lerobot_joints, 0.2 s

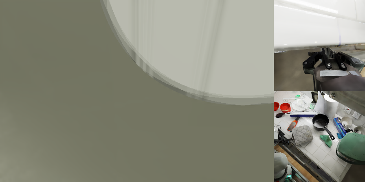R joints 58 36 0 -145 -83 152 -36, 211 252 -105, 35 -29 -89, -5 -95 29, 19. Camera -1058 1280 964, 31 -78 -54, -93 -37 0
{"j1.pos": 57.9, "j2.pos": 35.6, "j3.pos": -0.3, "j4.pos": -144.6, "j5.pos": -82.9, "j6.pos": 152.0, "j7.pos": -36.3, "grip.pos": 23}

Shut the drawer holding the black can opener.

{"j1.pos": 58.3, "j2.pos": 36.4, "j3.pos": -1.0, "j4.pos": -143.8, "j5.pos": -83.2, "j6.pos": 150.3, "j7.pos": -35.6, "grip.pos": 0}
